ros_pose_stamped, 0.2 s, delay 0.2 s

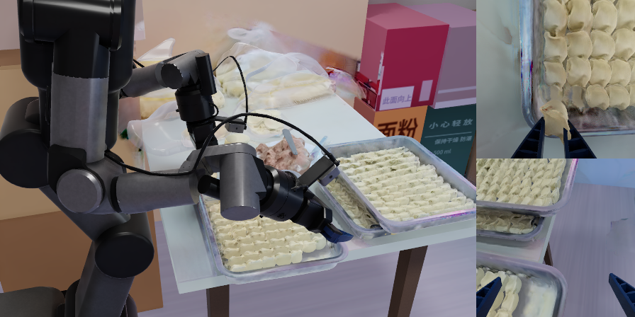R 427 -319 153, 77 21 -60, 23 -97 -5, 101. L 247 40 95, 16 -12 -98, 2 -99 13, 16. Camera 27 -1058 769, 23 84 -50, 96 -26 0
right_pose: {position: {x: 0.4270, y: -0.3189, z: 0.1529}, orientation: {x: -0.889, y: -0.093, z: -0.442, w: 0.074}}
right_gripper: {position: 0.1010}
left_pose: {position: {x: 0.2465, y: 0.0400, z: 0.0948}, orientation: {x: 0.995, y: 0.015, z: 0.079, w: 0.062}}
left_gripper: {position: 0.0156}

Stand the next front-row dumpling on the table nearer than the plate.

left_pose: {position: {x: 0.2445, y: 0.0502, z: 0.1077}, orientation: {x: 0.993, y: 0.019, z: 0.095, w: 0.070}}
left_gripper: {position: 0.0090}
